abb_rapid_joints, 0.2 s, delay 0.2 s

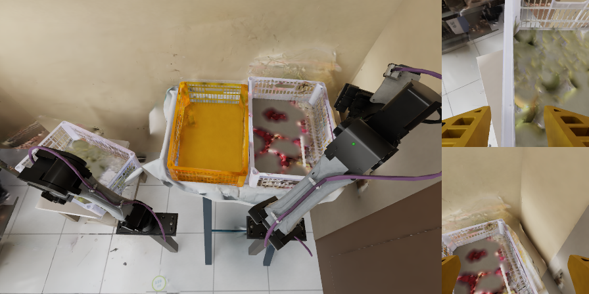R joints -53 65 114 -73 -26 -11, 195 -365 497, 85 -38 -37, -41 -91 0, 93. L joints 73 115 39 30 6 6, 135 626 -25, 30 64 -71, 91 -42 1, 43. Camera -192 -23 933, 49 0 -87, 3 -100 2
T_ROB_R: MoveAbsJ [-52.9,64.8,113.7,-73.1,-26.5,-11.5], vmax, fine, tool0;
T_ROB_R: g_MoveTo 93.0;
T_ROB_L: MoveAbsJ [73.5,114.5,39.5,29.6,6.2,5.7], vmax, fine, tool0;
T_ROB_L: g_MoveTo 42.9;

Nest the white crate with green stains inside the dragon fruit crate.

T_ROB_L: MoveAbsJ [74.7,124.2,39.6,39.3,6.4,6.3], vmax, fine, tool0;
T_ROB_L: g_MoveTo 41.8;
